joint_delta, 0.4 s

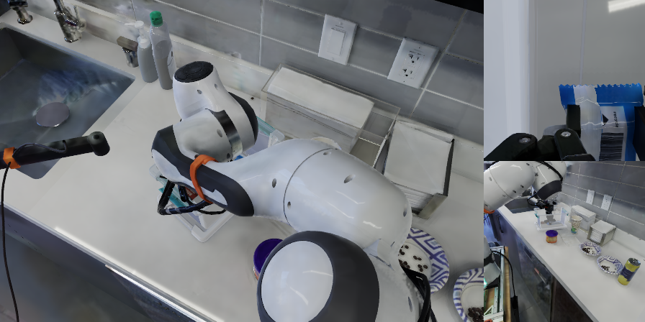R joints -11 57 65 -103 -61 113 76, 456 415 33, 0 -10 -99, -4 99 -10, 36. Camera 156 31 851, 40 40 -83, 71 -71 0

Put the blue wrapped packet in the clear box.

R499496499498501501499464
